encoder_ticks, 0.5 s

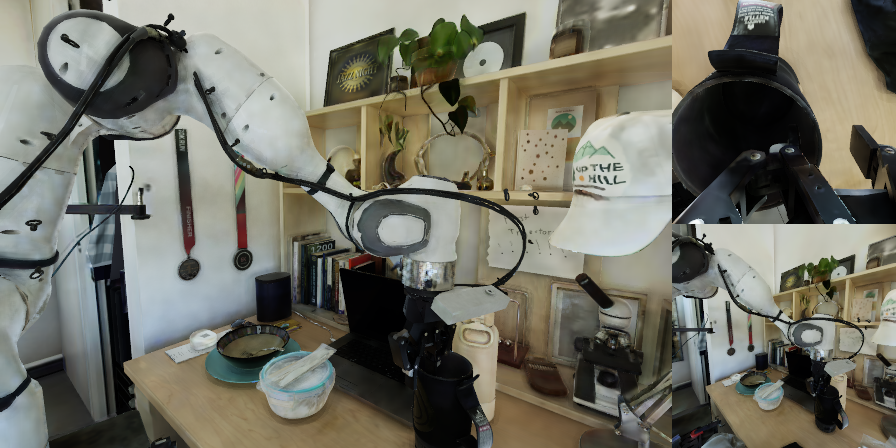R joints -15 18 -11 -112 5 129 -110, 547 -258 168, -2 1 -100, -98 18 2, 43. Camera 85 -560 504, 65 75 -12, 75 -66 0
1875,2254,1925,775,2105,3512,798,43

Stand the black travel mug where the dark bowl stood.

1870,2266,1931,781,2106,3525,802,0
